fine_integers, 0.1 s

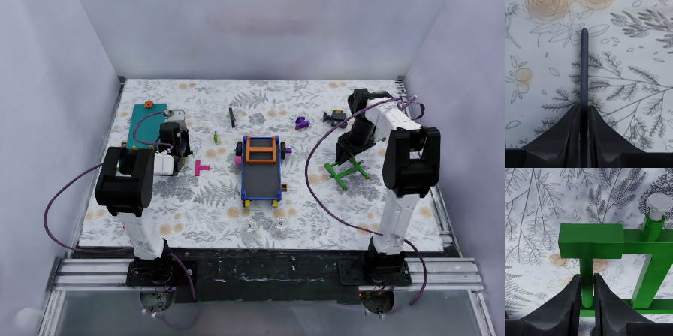R 347 -251 58, -6 -1 -100, -89 -45 6, 9. L 444 287 24, 85 3 -52, 4 -100 0, 5. Camera -194 36 937, 50 1 -86, 0 -100 -1
34705,-25094,5751,26430,-16202,-748,865,44431,28737,2351,-27255,-517,-15222,536

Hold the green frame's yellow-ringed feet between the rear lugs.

34888,-21470,5464,24030,-20227,-158,0,44435,28738,2360,-27267,-527,-15198,0
